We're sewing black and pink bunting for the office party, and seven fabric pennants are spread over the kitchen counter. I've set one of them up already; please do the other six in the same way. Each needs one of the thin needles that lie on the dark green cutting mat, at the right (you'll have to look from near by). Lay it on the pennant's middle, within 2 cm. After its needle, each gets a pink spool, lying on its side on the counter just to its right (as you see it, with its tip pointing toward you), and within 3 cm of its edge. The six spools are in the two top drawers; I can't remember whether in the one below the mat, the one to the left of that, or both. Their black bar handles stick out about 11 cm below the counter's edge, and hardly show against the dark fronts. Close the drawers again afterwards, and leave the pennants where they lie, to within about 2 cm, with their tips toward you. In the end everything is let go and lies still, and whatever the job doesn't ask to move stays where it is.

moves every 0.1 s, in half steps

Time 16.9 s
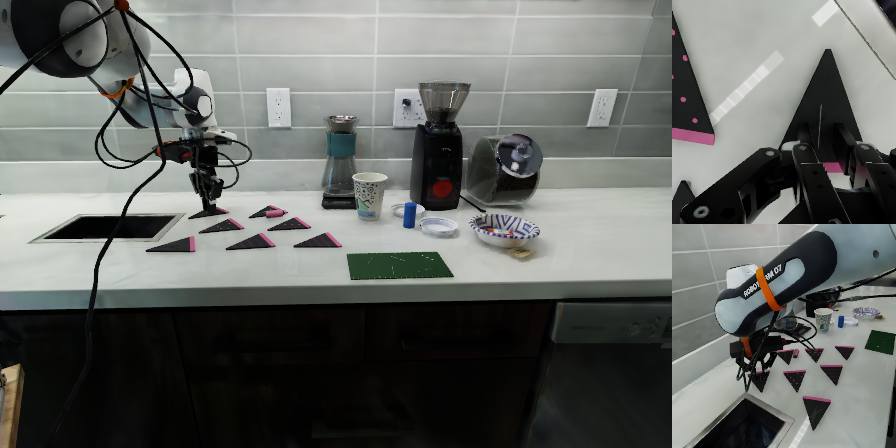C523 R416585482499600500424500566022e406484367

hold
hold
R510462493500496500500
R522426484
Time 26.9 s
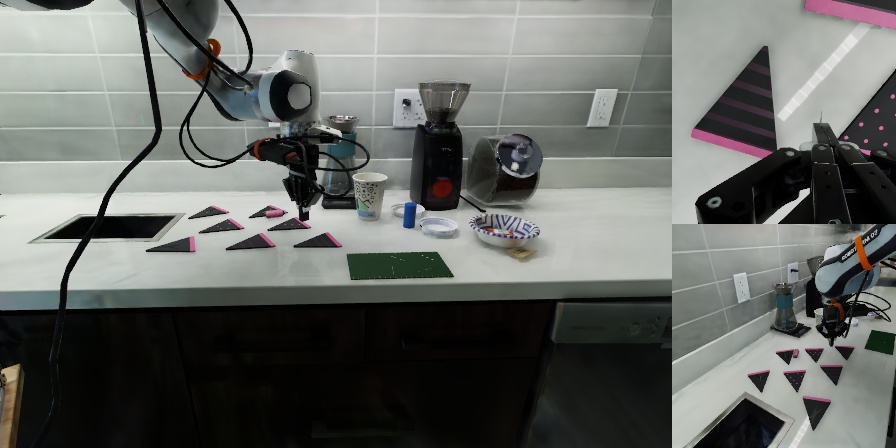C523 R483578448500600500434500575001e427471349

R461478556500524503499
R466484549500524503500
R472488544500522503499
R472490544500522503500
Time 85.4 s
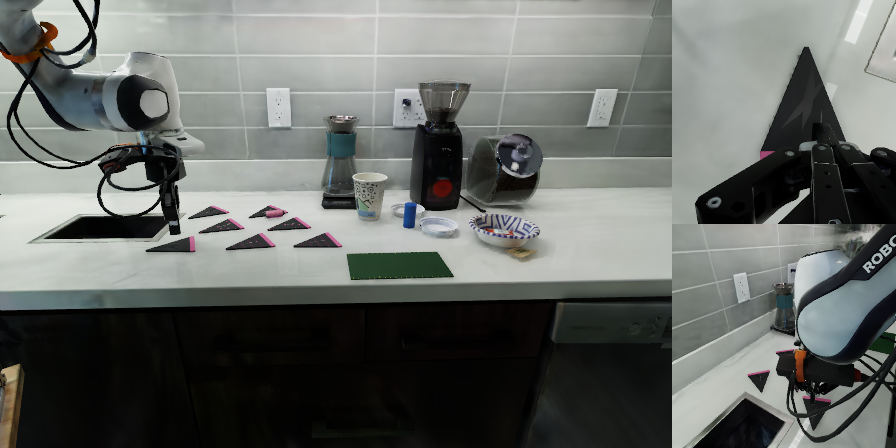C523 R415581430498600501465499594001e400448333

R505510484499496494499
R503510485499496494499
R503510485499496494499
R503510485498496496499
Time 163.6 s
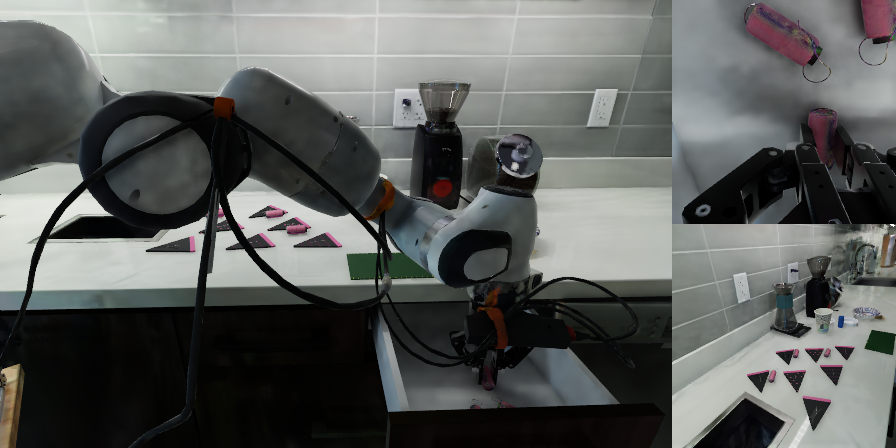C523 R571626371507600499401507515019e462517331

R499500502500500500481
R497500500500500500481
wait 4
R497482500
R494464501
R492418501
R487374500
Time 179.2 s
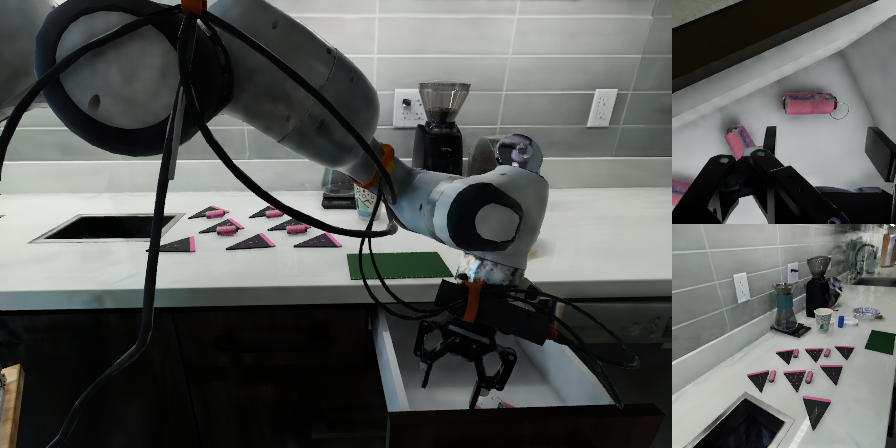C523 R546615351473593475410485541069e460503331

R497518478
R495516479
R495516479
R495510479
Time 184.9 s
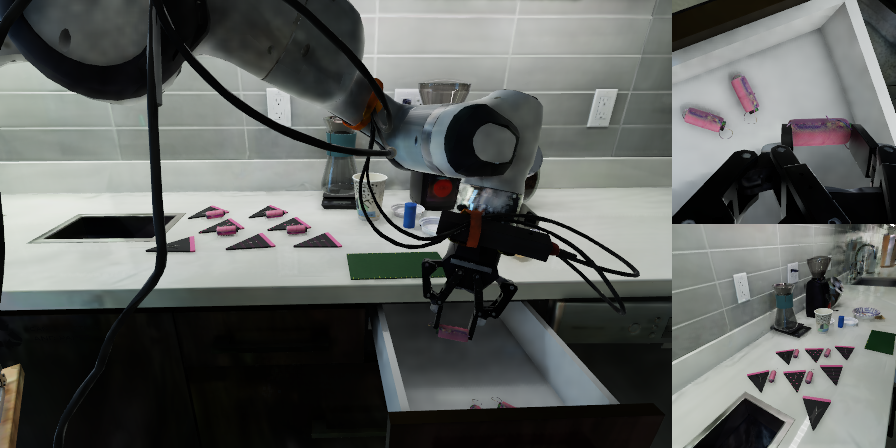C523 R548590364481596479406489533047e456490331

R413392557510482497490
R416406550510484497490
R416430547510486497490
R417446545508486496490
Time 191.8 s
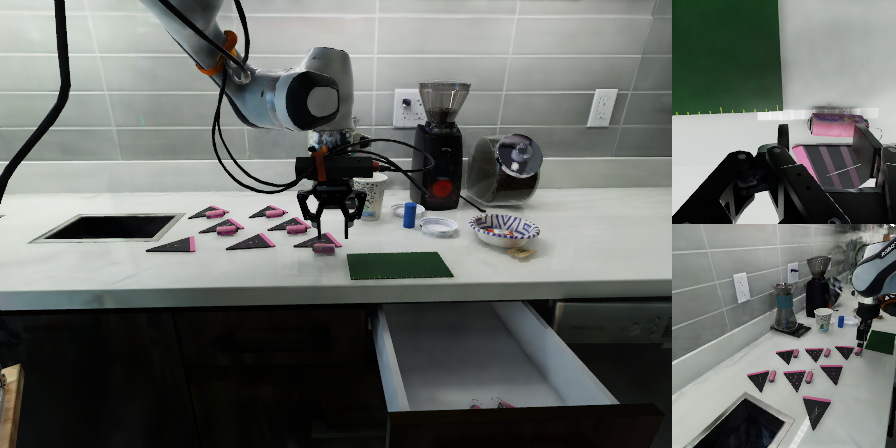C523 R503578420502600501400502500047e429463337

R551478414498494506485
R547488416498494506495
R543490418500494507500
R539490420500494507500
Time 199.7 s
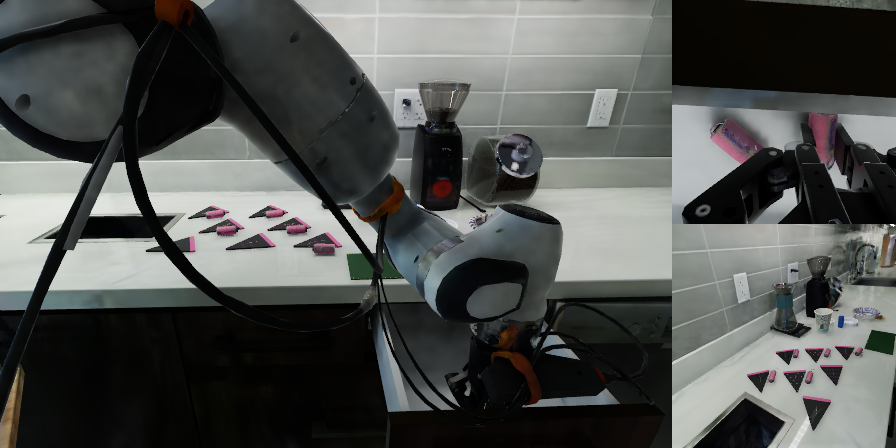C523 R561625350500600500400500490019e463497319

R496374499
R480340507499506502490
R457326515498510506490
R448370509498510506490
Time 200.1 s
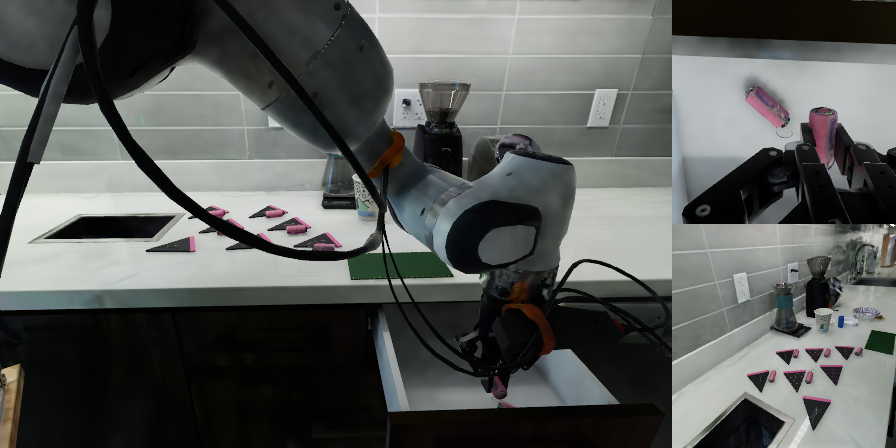C523 R564607353502600501400502494019e460489319

R430392518497518508490
R418410524497526508490
R413418530497530508490
R412418532498532506490
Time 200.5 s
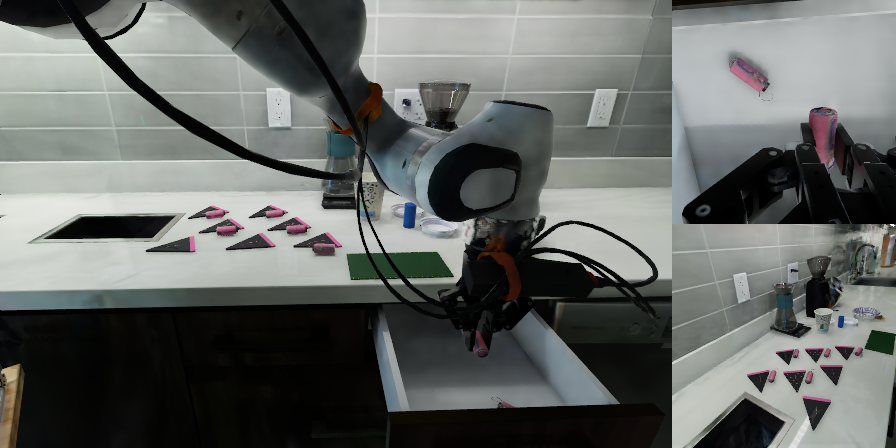C523 R557595360502600501400502506019e454479320

R414416526498532506490
R416418520496532505490
R417418518496532505490
R417420518496530505490
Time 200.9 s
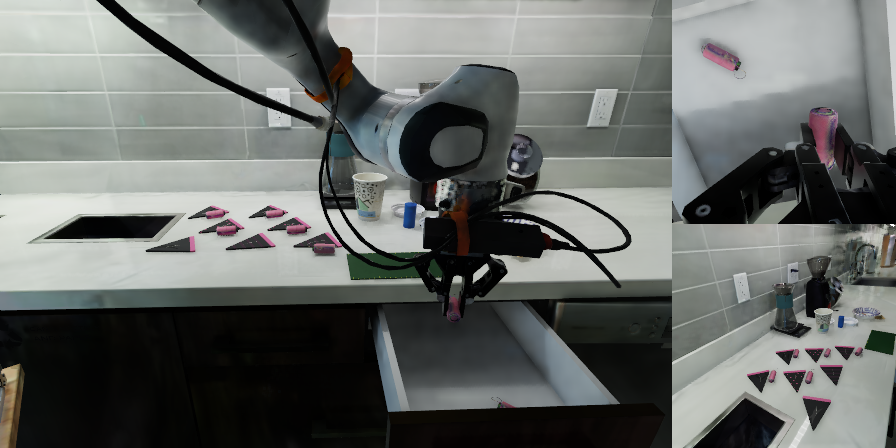C523 R550586367502600502402501520019e448471322

R416424520496530505490
R413428520496532505490
R409438522496532505490
R405446522496532505490
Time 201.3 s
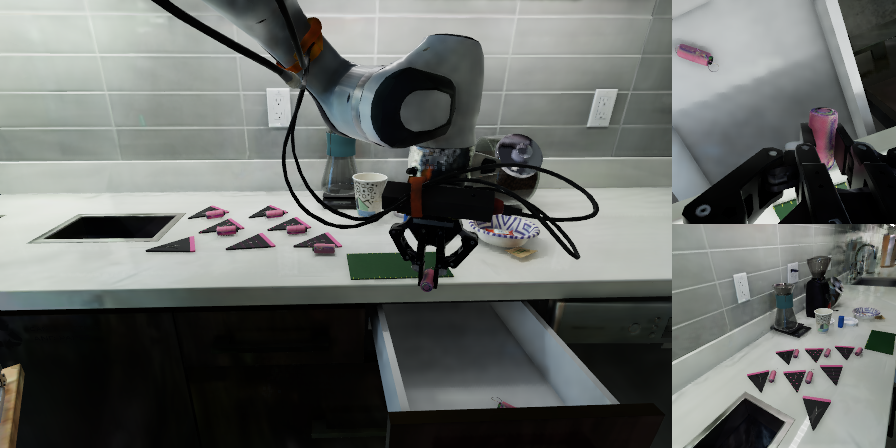C523 R540577376502600501407501537019e441464324

R402458522496532505490
R399466520496530505490
R399474520496530505490
R400480518498532503490
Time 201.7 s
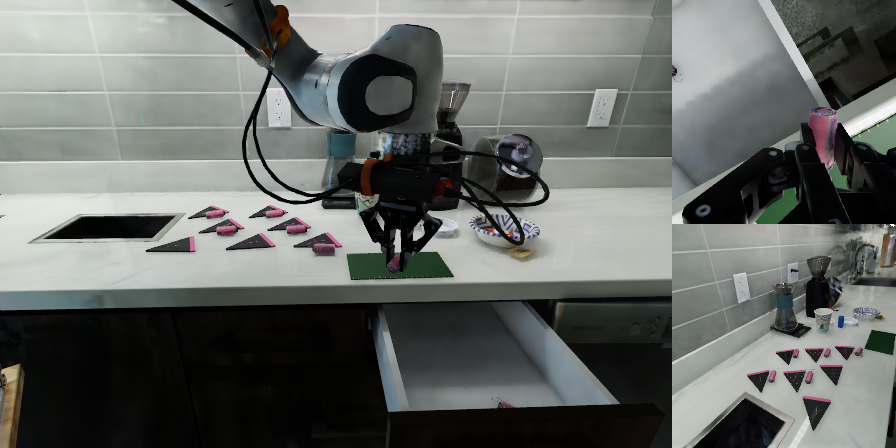C523 R527574384500600501414500551019e434460325

R401484519499532502490
R404486519499532502490
R406486520500530500490
R407486521498530499490
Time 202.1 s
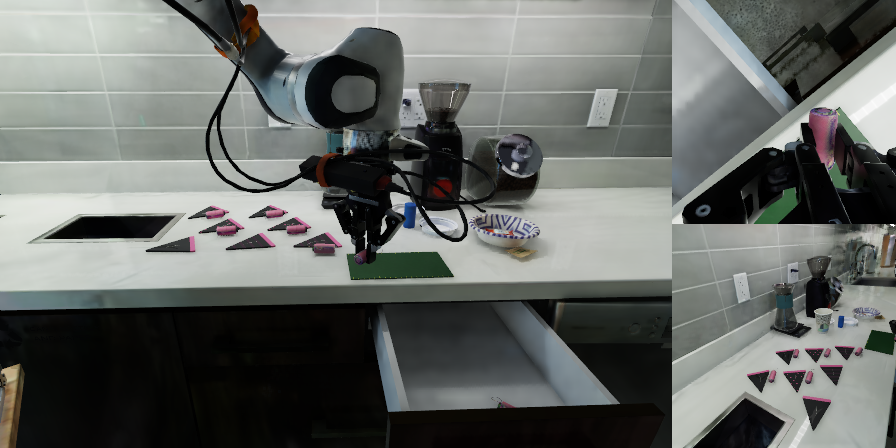C523 R515575391499600501423499564019e429456326

R407486521498532499490
R409486520498532499490
R411486519498530499490
R413486517498530499490
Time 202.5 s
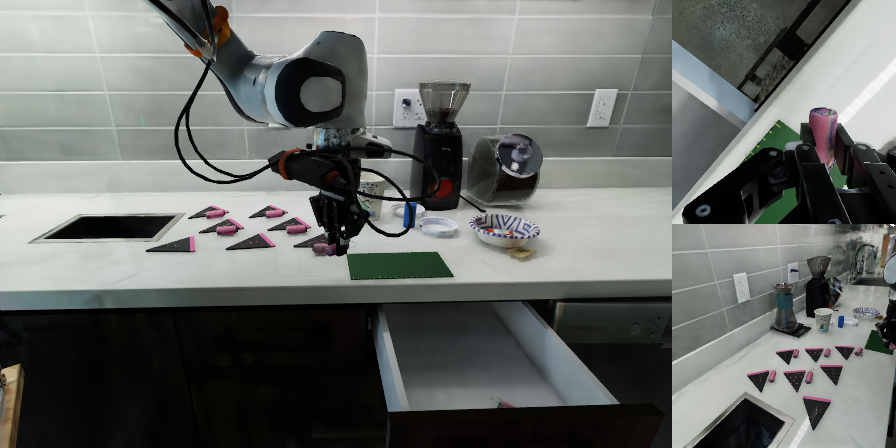C523 R503575399499600501435499576019e424454328

R414486519498530499490
R413486520498530499490
R413486520498530499490
R413486520498530499490
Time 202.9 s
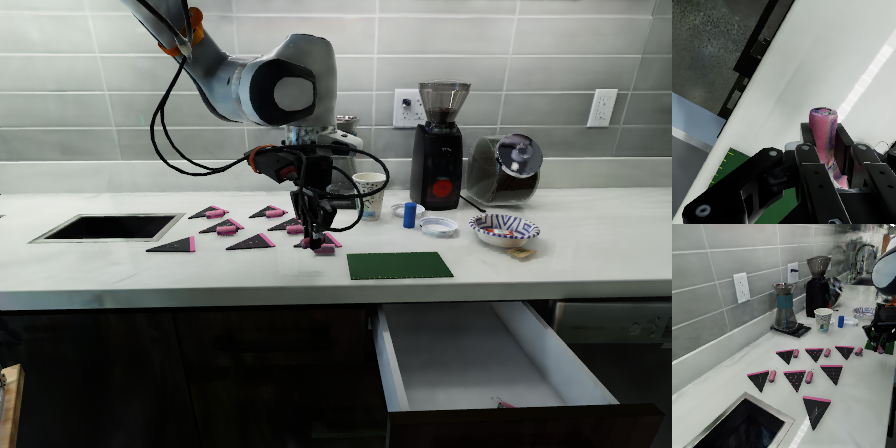C523 R491575406499600501448499585019e419452329

R415488521498530499490
R415488521497530498490
R415488521497530498490
R416488523497530498490
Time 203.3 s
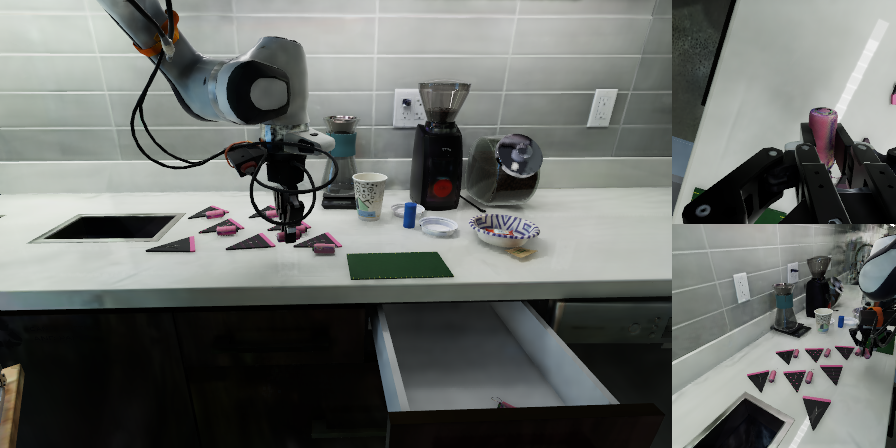C523 R478575414499600501462498593019e415451330

R419490522497528498490
R420492521497528498490
R445492507498520496490
R452500502498518496490
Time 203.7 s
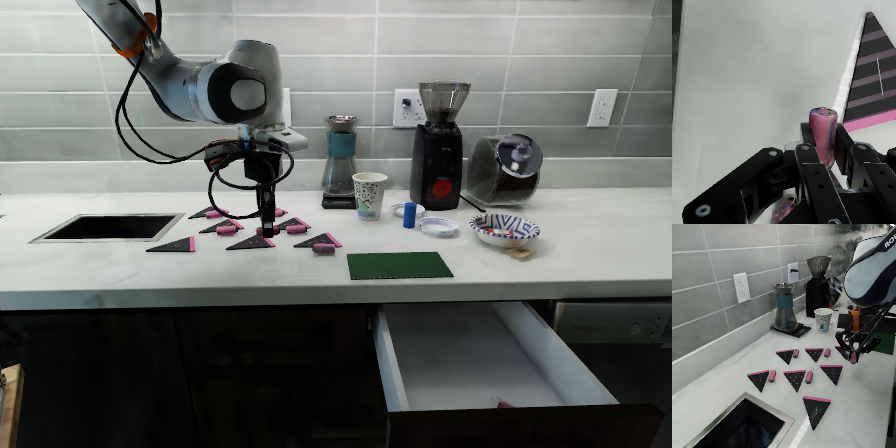C523 R467576420499600501475498597019e412451332

R460506498498518496490
R462512497497516498490
R472508494497510498490
R483514490497506498490
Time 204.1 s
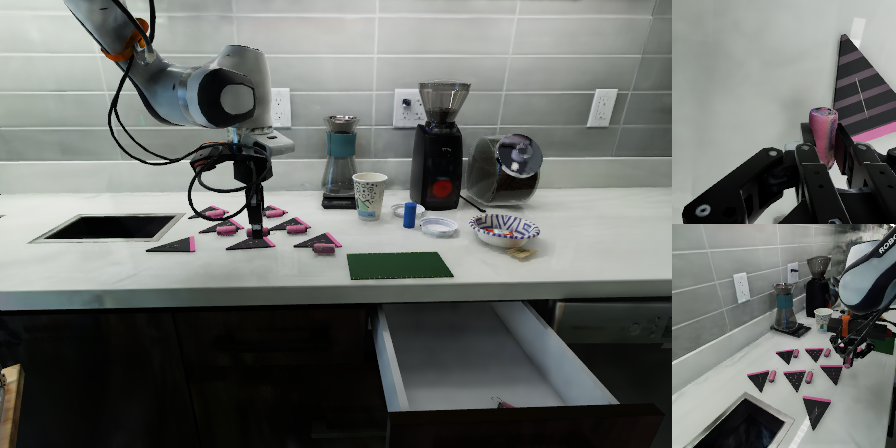C523 R462578422499600501483498599019e411451333

R493520485
R497524483
R499524484
R498522486
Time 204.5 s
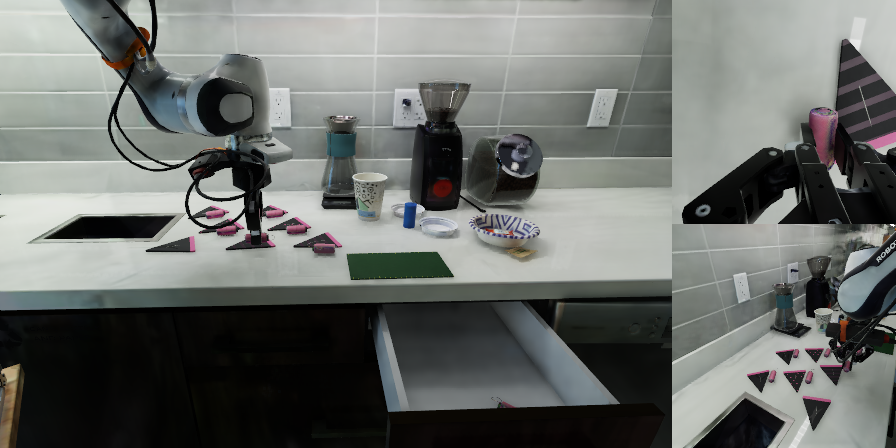C523 R461581422499600501485498599019e412452334

R498518486
R498516486
R498514486
R498510486
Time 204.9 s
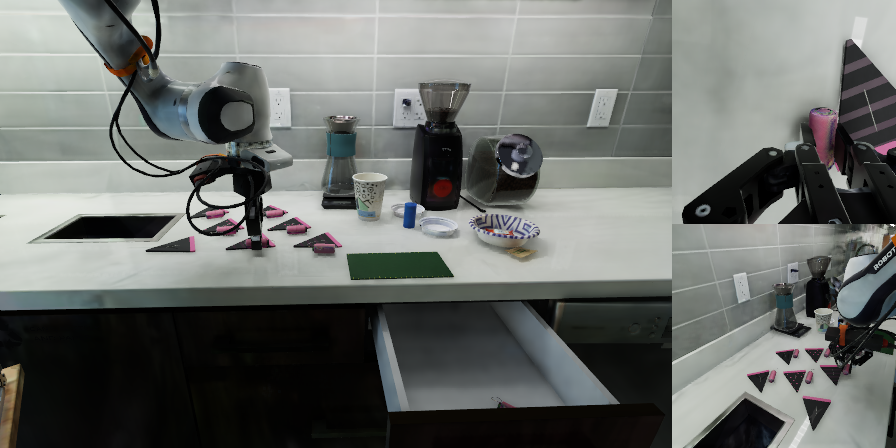C523 R461584422499600501485498599019e412453336

R498504486
R498500486
R498498486
R498496486
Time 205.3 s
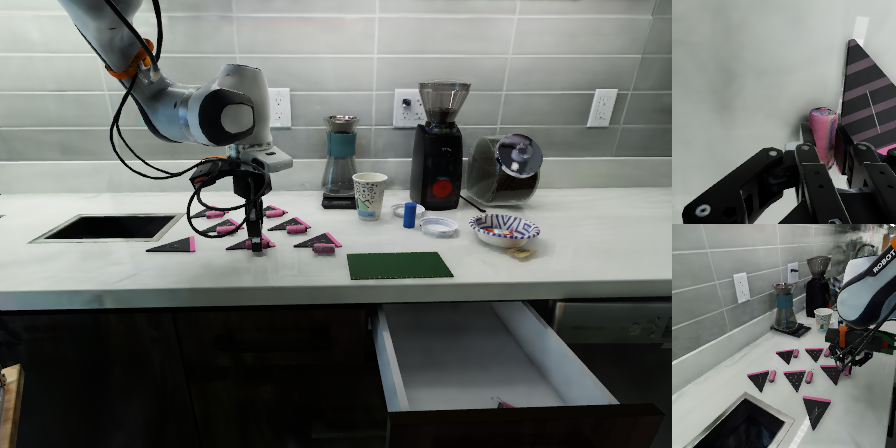C523 R461585422499600501485499599019e413453336

R497496488
R496494489
R496494492
R498492493
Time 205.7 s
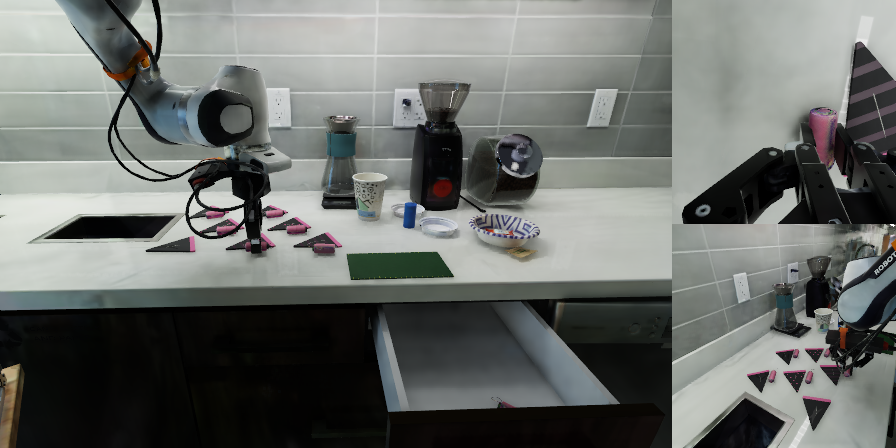C523 R461585421500600500484500599019e413453336

R499492494
R500494497
hold
hold
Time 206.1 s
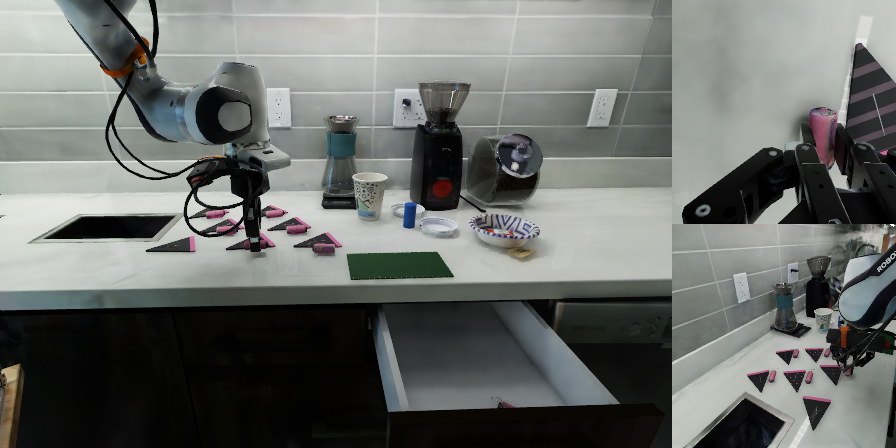C523 R461584421500600500484500599019e412452335

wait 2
R501512498
R500520500
R502520501500502500514
R505518504500502500509
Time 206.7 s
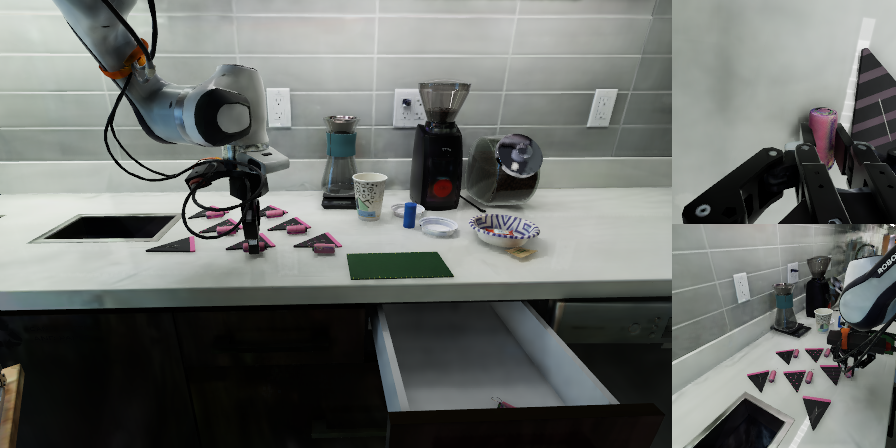C523 R460585420500600500484500599023e412452335

R505514506501502498509
R506512509
R506512509
R506512509
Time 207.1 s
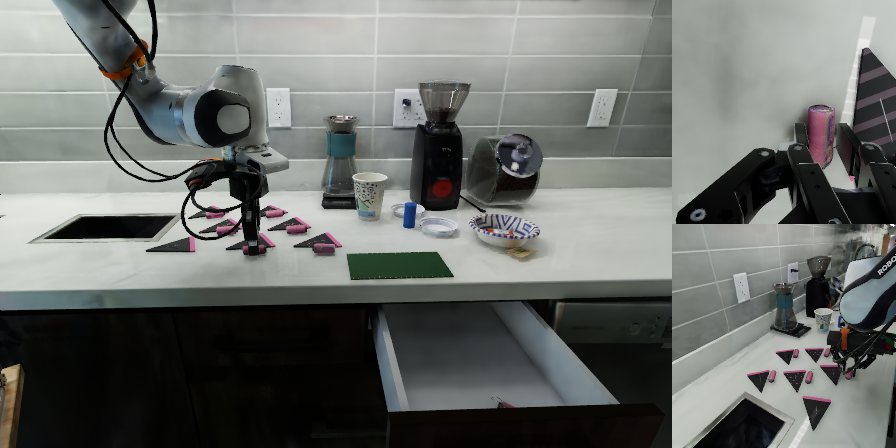C523 R460586420500600500485500599028e412453335

R504512508
R505508506
R504504505
R504500505
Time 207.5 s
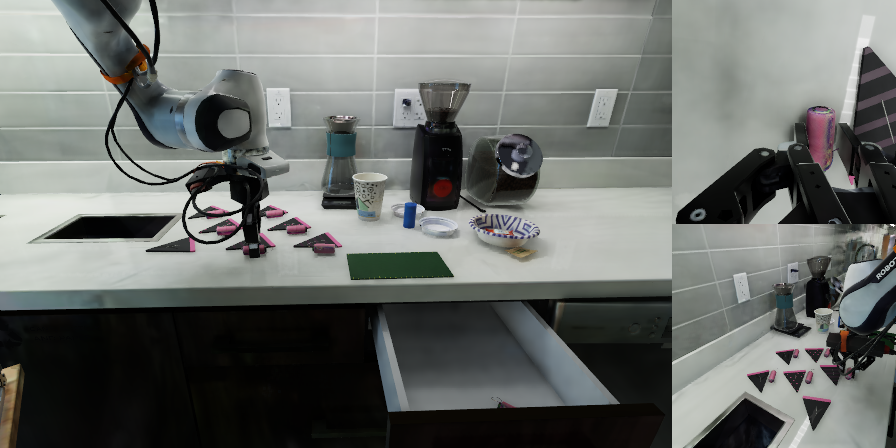C523 R460587420500600500485500599028e413453336

R504498505
R504476505
R502454504
R520436490499502502500
R536420472497506500500
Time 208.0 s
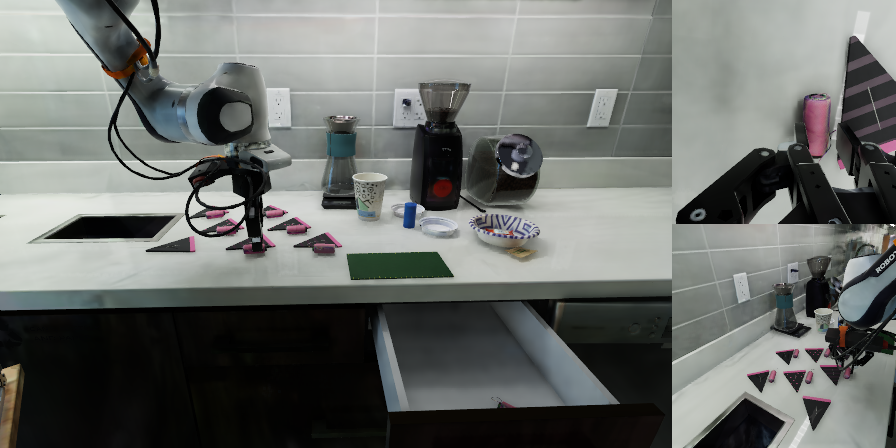C523 R462584422501600501485499599028e412453335

R557432453496510499509
R570448439496514499509
R576470434496514499506
R576484434496514499500
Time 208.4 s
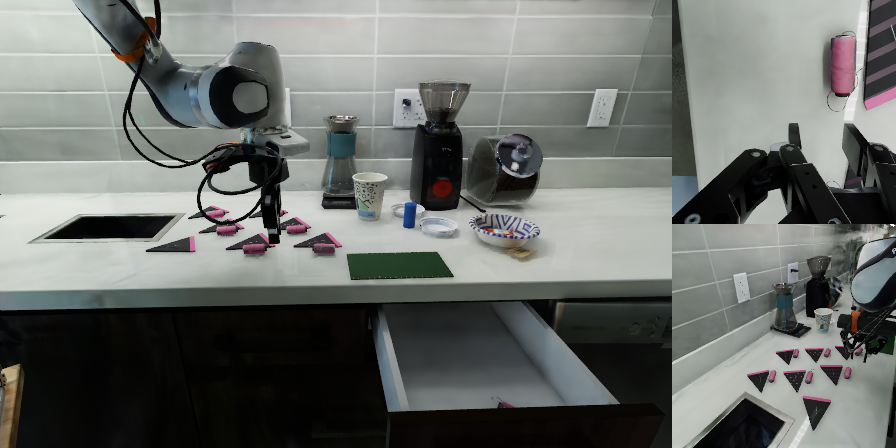C523 R474577415503600501493499600037e413451331

R575488436496514499500
R574488440496514499500
R574488443497514498500
R576490444497514498500
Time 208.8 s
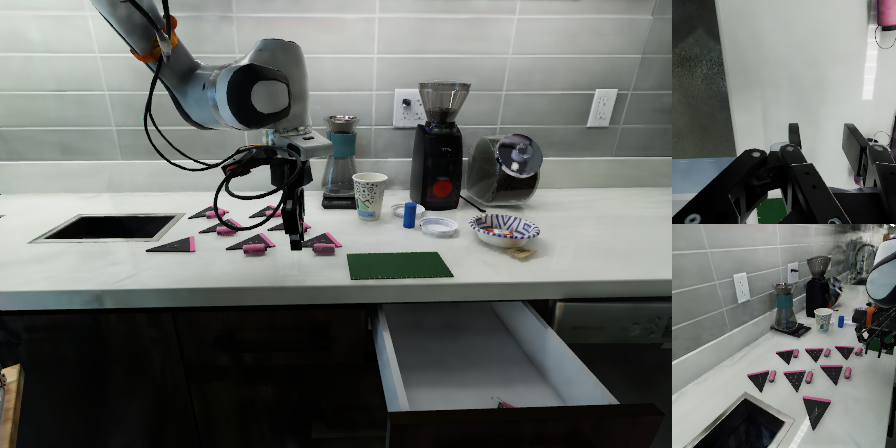C523 R486576407505600500502500600037e415451329

R576494447497516498500
R578496448497516498500
R581498451496516499500
R583500452496516499500
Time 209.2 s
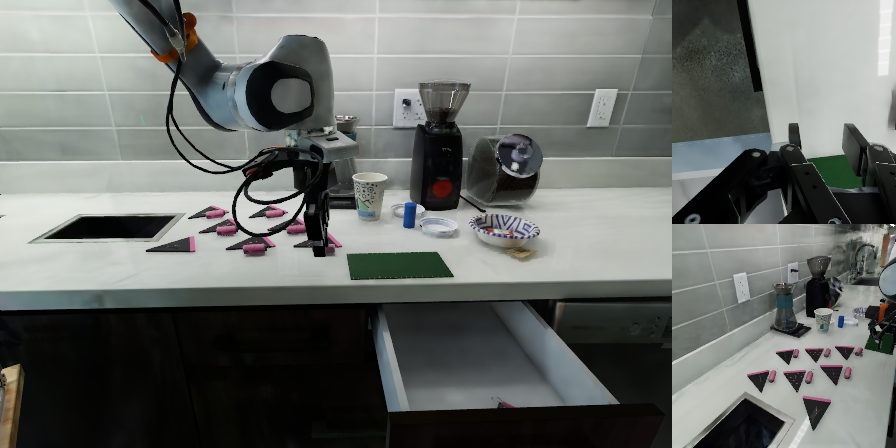C523 R498575399507600499511500599037e418451328

R583500452496516499500
R582500449496516499500
R581498451496516499500
R581498451496516499500
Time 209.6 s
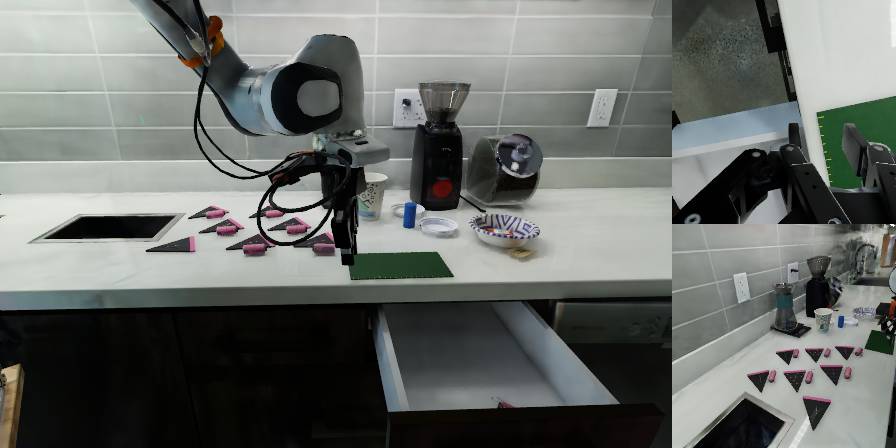C523 R511576391510599498519500598037e423454328

R581498451496518499500
R581498451496518499500
R581500451496518499500
R580500452497518500500
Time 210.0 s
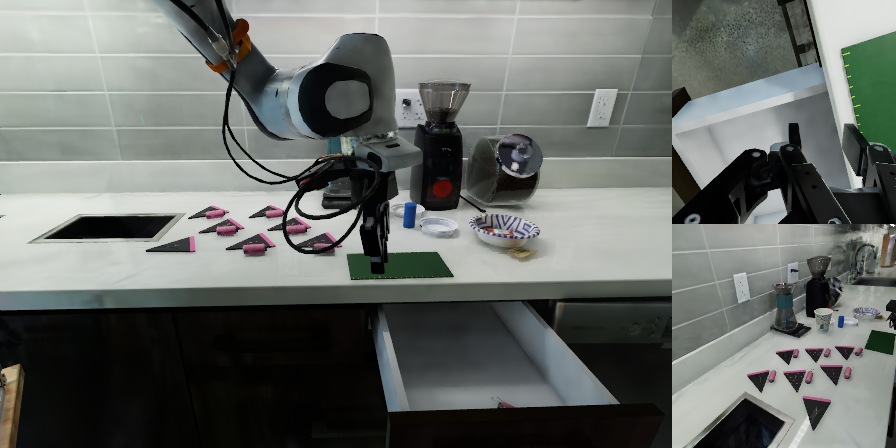C523 R524576383512599496528501596037e427456329

R580506452497518500500
R580510452497518500500
R578518455497518500500
R578524458499518502500
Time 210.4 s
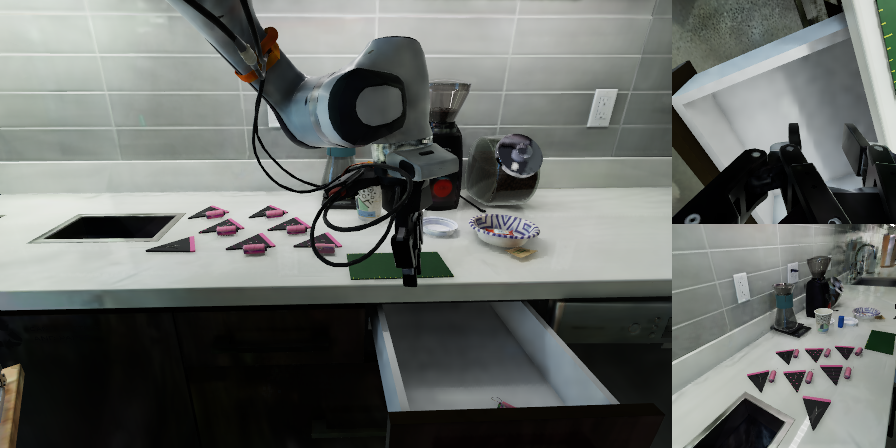C523 R537577375515599493536501593037e432460329

R576532461499518502500
R576538461499518502500
R575542463500518500500
R575544463502520501500
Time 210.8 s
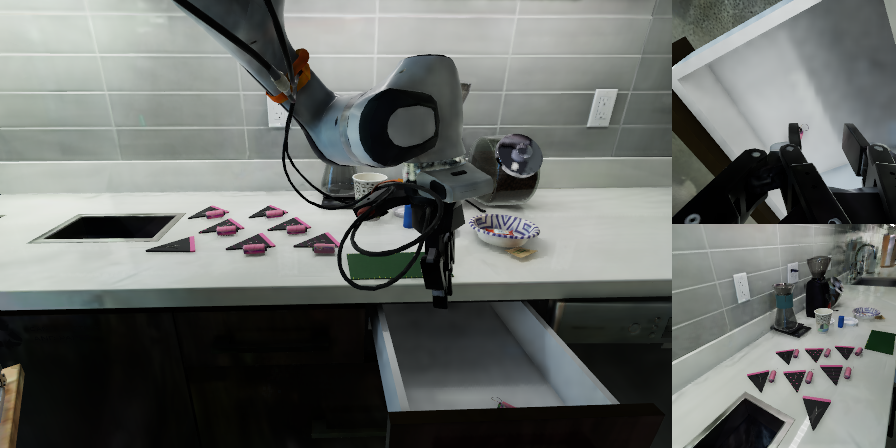C523 R548583368515598490544502590037e439467331

R576544464502520501500
R579544464501518498500
R581546465501518498500
R579546467501518498500
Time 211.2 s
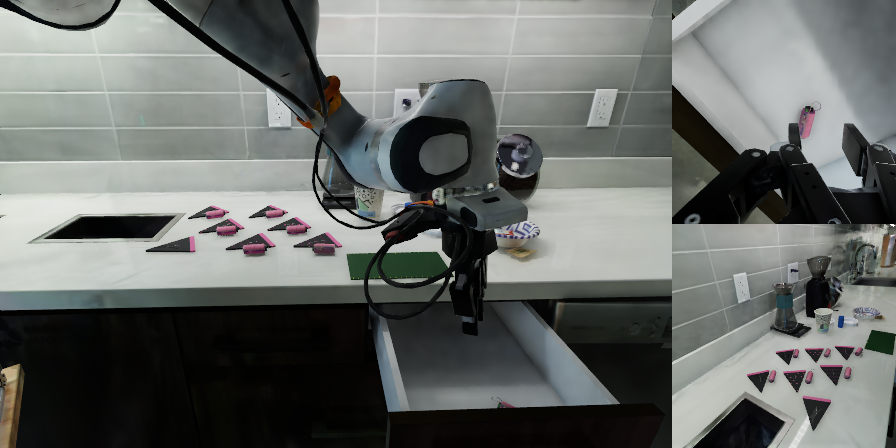C523 R558590361516598489552501585037e446475332

R577552470501518498500
R573558472501518498500
R563570475503516500500
R555578479502514501500
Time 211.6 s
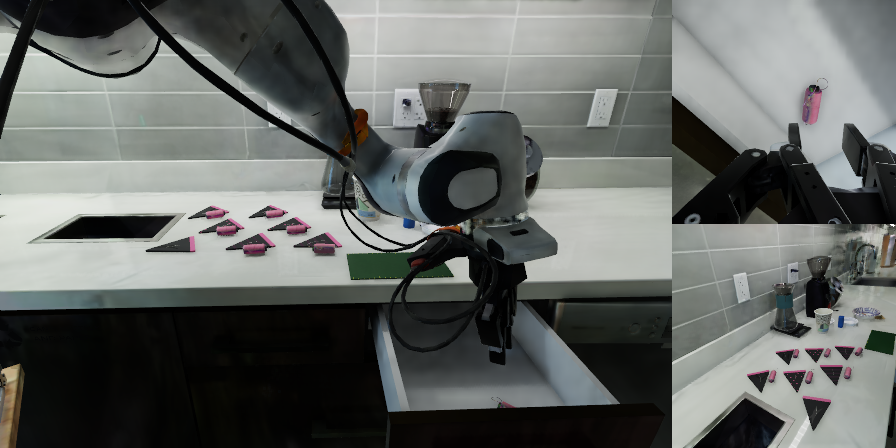C523 R567597356517598487559501581037e452484332

R544580488502508501500
R535572493
R527562500
R521538505
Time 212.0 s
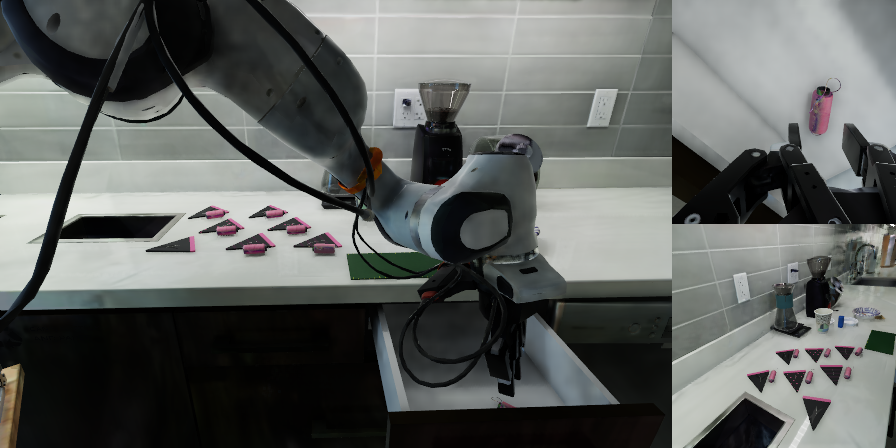C523 R571611353516598485561502579037e457495332

R518528506
R515522506
R514522505506502499500
R514520505506502499500
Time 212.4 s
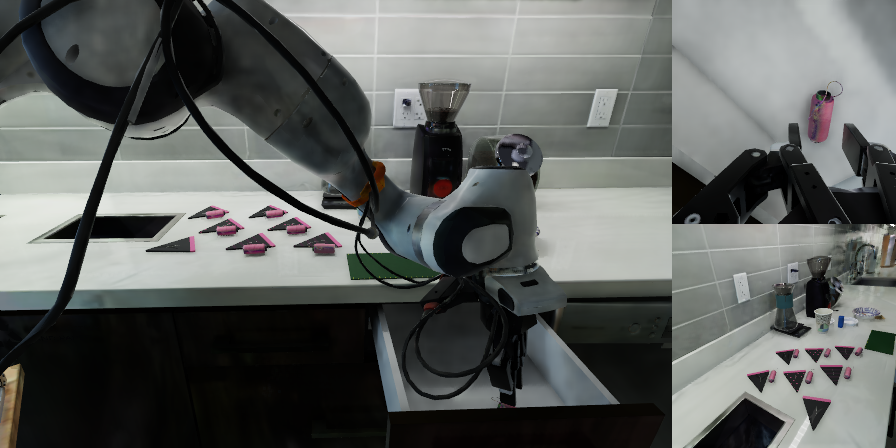C523 R572615352517597485561502579037e458499332

R511520506506502499500
R511518506506502502500
R509518504506502502500
R509518504506502502500
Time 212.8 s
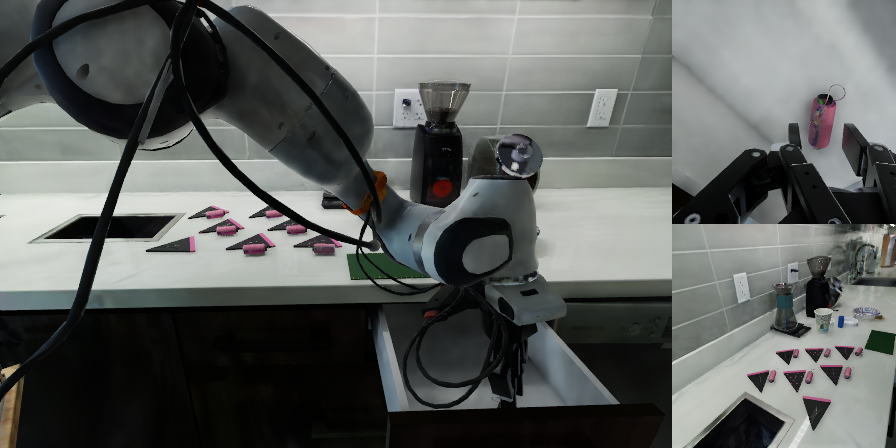C523 R573618352517597485561502579037e459502332

R508512506
R507506508506500502500
R506502509506500502500
R504498508506500502500
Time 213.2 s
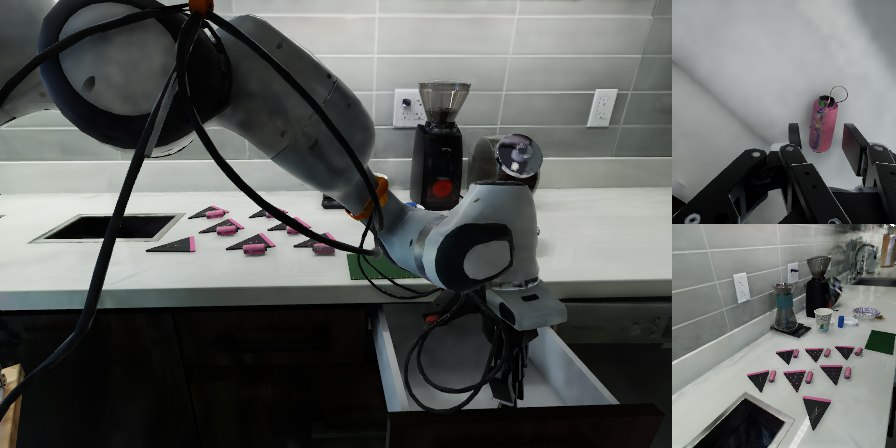C523 R574619352517597485561502579037e460503332

R504498508506500502500
R502498507506500502500
R502498507
R499500504
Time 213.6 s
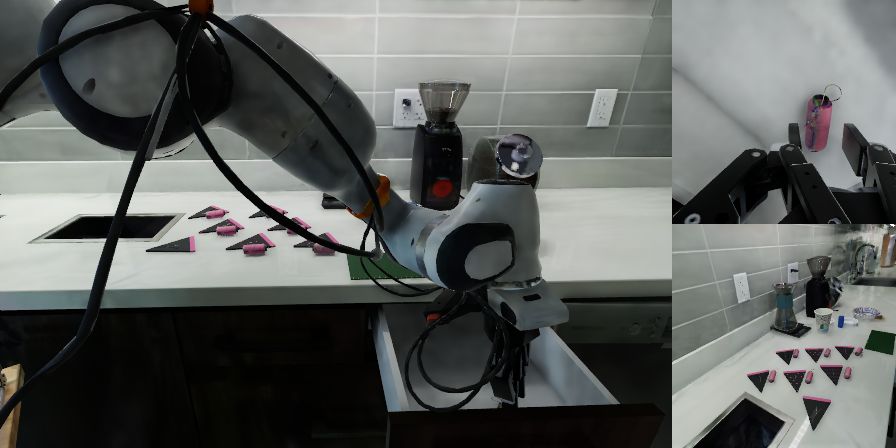C523 R574619353517598486562500578037e460503332

hold
hold
hold
hold
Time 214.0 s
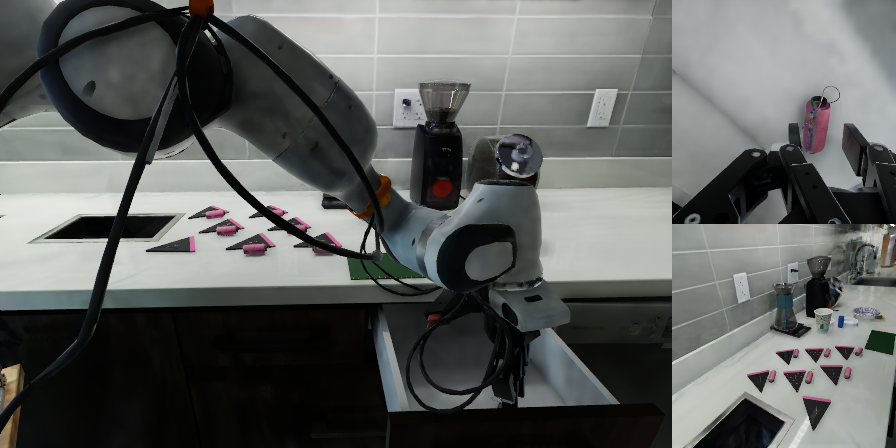C523 R574619353517598487562500579037e460504332

hold
R505522494500502500500
R513544490500506500500
R513546490
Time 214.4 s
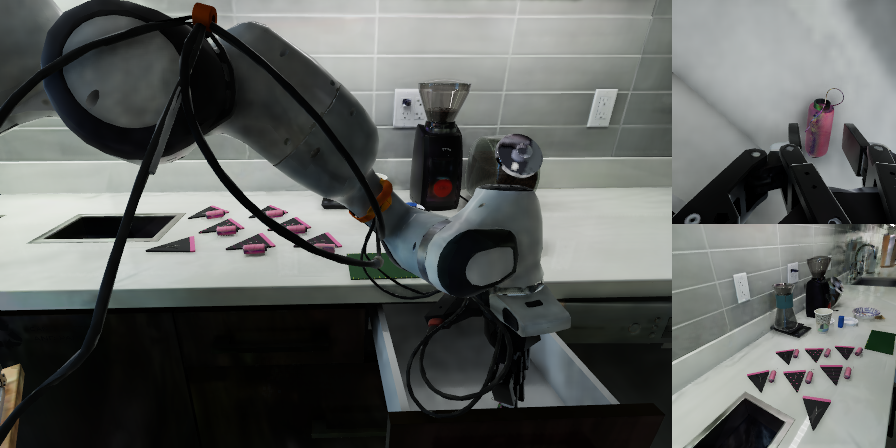C523 R574622352516598487562500579037e461506331

R513542492
R511524498
R509508504
R506500505
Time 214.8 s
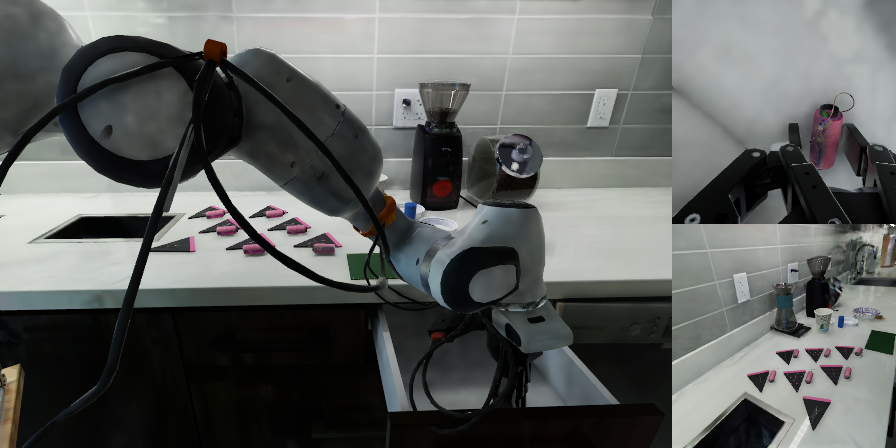C523 R576626351516598487562500578037e462510331

R503498502
hold
hold
hold
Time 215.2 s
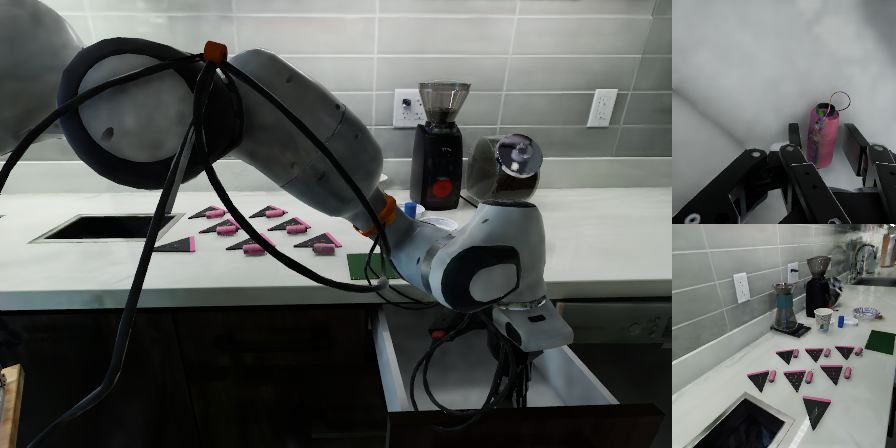C523 R576626351516598487562500578037e462510331

hold
R500500500500502500463
R500500500500500500463
R500500500498500499467
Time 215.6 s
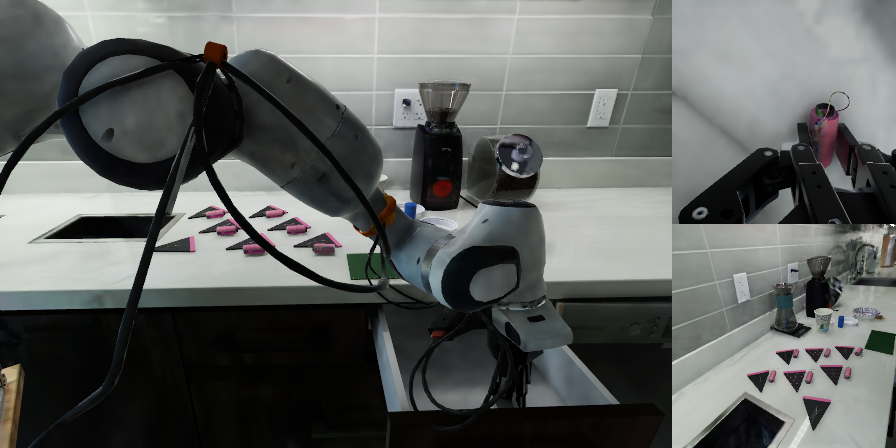C523 R576626352516598487563500577022e462511331

R500500500498500499476
R500500500498500499481
R500500500498500499481
R500500500498498499481
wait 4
R497482500
